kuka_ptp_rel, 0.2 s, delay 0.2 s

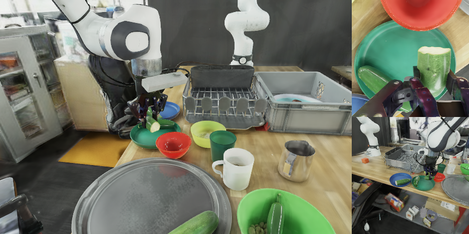R joints 17 36 -1 -110 5 143 -78, 586 174 79, -6 1 -100, -100 0 6, 37. Camera 291 -353 408, 54 70 -46, 77 -63 -5

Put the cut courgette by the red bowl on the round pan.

PTP_REL {A1 -3.35, A2 -3.14, A3 -0.91, A4 -4.70, A5 0.23, A6 2.20, A7 -2.11}
GRIP(9.9)
